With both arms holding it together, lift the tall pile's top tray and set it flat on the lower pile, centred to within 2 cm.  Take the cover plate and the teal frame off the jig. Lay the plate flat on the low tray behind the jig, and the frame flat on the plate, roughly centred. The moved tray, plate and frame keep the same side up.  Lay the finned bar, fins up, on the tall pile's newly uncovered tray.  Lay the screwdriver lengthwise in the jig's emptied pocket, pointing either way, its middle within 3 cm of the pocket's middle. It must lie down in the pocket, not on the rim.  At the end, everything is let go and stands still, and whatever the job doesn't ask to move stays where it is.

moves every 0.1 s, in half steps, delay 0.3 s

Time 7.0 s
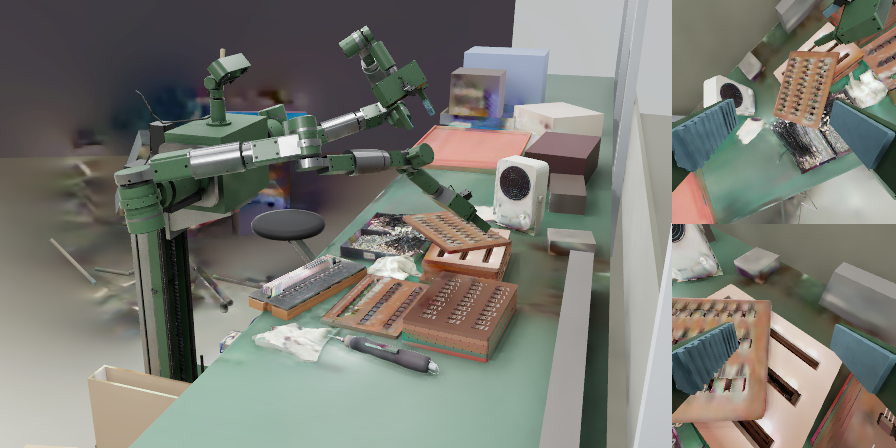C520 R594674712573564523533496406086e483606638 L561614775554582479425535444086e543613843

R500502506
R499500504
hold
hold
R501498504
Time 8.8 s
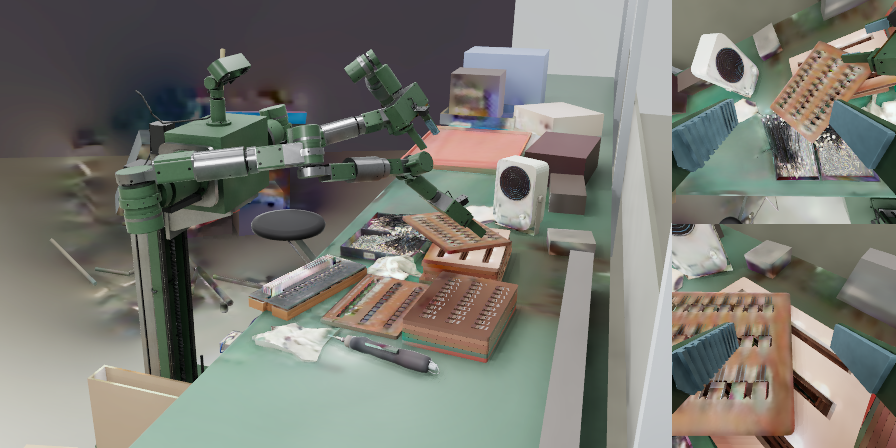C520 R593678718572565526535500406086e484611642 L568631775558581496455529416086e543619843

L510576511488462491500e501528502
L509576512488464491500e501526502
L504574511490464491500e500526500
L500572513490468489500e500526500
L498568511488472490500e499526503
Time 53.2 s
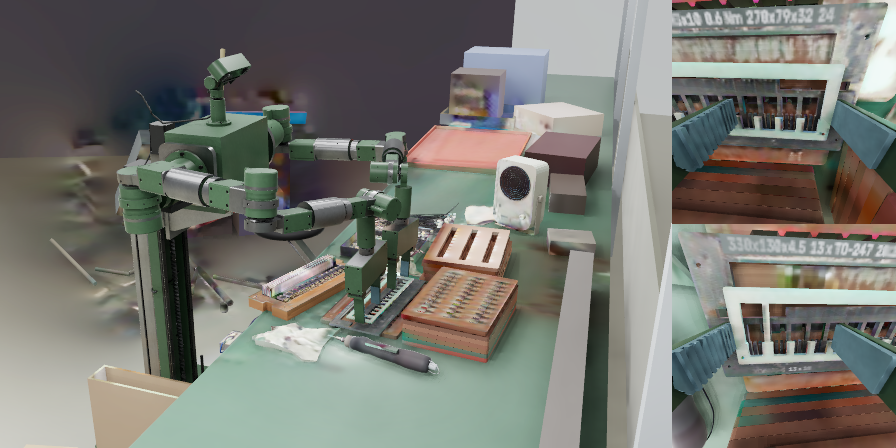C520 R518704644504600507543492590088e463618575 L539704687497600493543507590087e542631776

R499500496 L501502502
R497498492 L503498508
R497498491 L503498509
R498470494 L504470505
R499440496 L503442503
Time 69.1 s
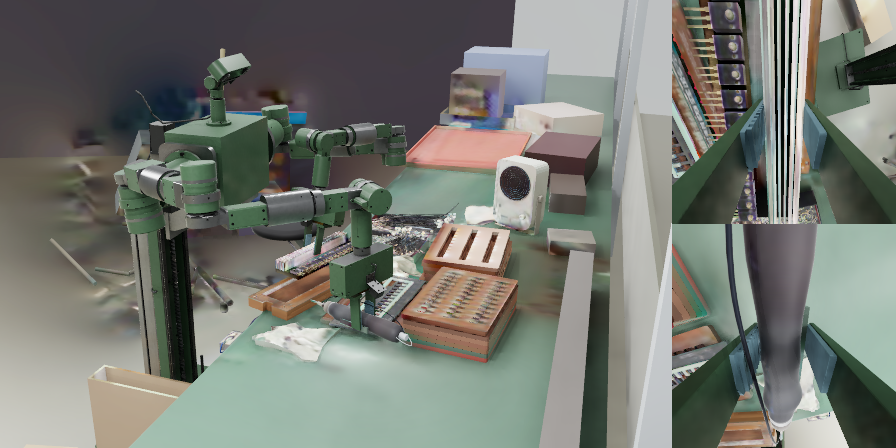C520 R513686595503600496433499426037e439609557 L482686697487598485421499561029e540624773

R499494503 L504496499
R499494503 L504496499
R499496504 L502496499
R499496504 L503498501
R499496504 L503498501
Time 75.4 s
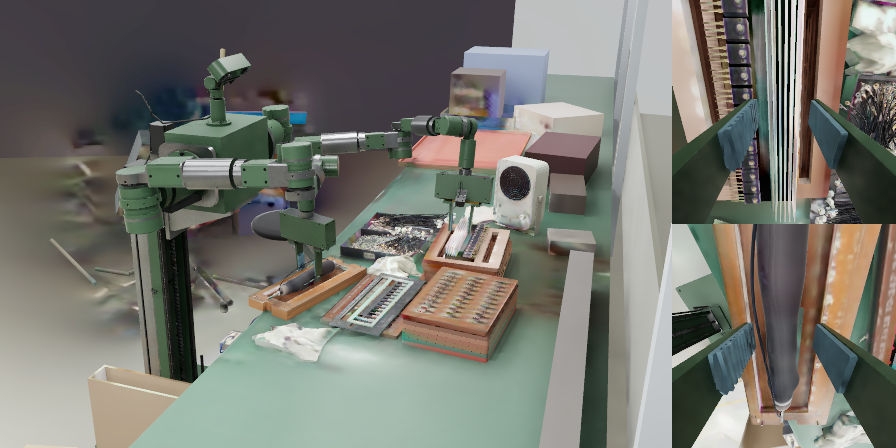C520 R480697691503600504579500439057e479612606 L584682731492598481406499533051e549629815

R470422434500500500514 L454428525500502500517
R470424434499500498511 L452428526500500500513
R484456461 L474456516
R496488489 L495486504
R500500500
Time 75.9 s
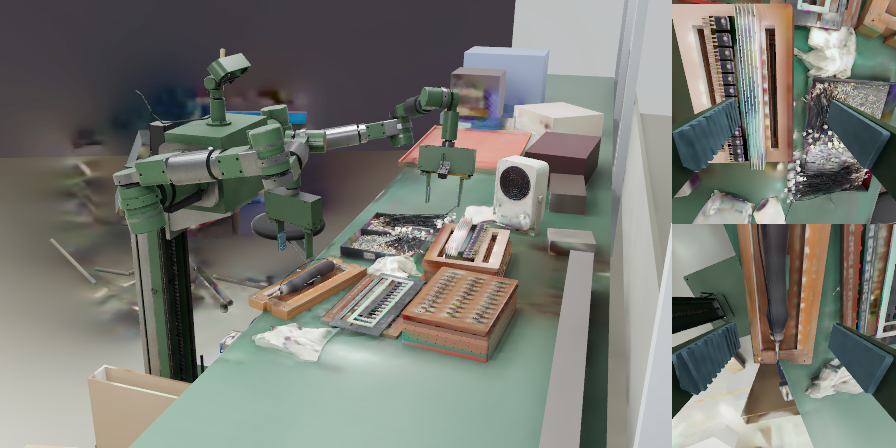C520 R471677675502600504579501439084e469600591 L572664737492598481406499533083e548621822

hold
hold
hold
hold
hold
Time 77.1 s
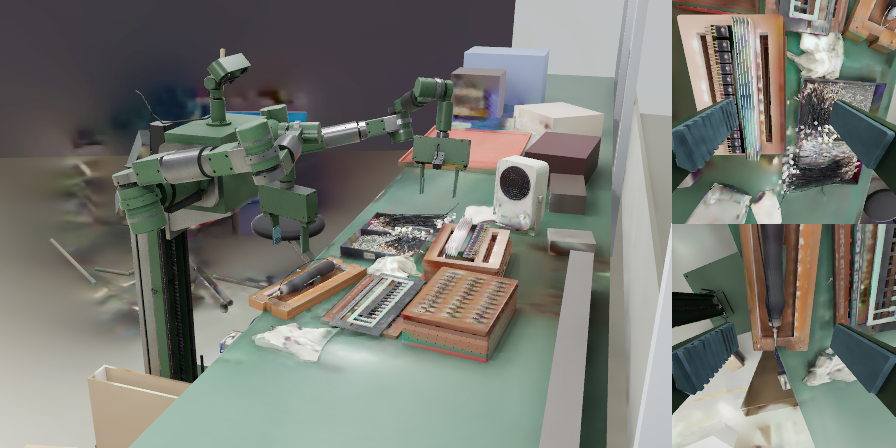C520 R470673672503600504580500439086e465597587 L570659738493598481406500533085e548619824

done
